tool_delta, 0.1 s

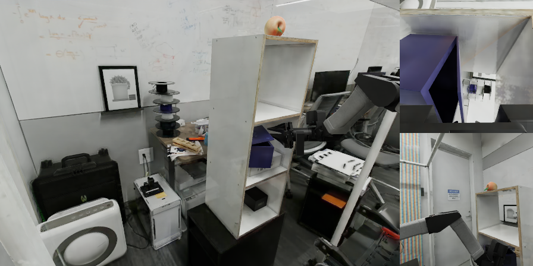R 327 320 825, -92 19 33, -19 -98 3, 25. Camera 239, 1 38 93, 100 -3 0

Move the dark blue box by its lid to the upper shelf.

R504497514500499499499
